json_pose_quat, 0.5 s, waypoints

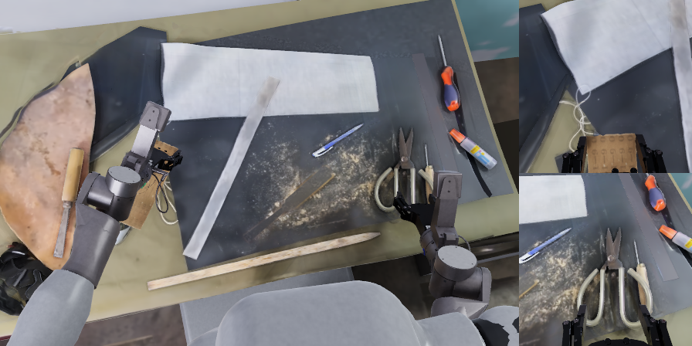R 251 -345 111, 65 -12 -75, -26 -96 -7, 63. L 478 165 94, 48 -30 -82, -58 -81 -4, 60. Camera 108 28 1301, 22 -5 -97, -21 -98 0
{"right": {"position": [0.251, -0.345, 0.111], "rotation": [0.015, 0.926, -0.132, 0.353], "gripper": 0.063}, "left": {"position": [0.478, 0.165, 0.094], "rotation": [0.071, 0.907, -0.296, 0.290], "gripper": 0.060}}

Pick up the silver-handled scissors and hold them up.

{"right": {"position": [0.238, -0.349, 0.083], "rotation": [0.016, 0.928, -0.142, 0.345], "gripper": 0.062}, "left": {"position": [0.483, 0.210, 0.089], "rotation": [0.066, 0.908, -0.298, 0.287], "gripper": 0.046}}
